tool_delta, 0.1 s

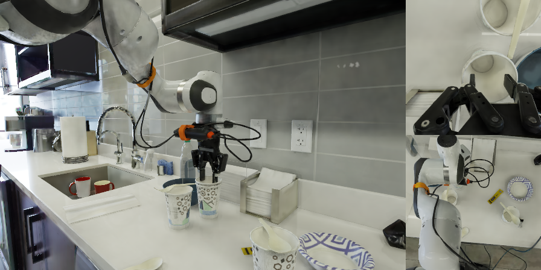R 17 222 734, -1 100 0, -75 -1 66, 52. Camera 345, 0 10 100, 100 1 0

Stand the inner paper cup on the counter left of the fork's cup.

R503500499500500500499
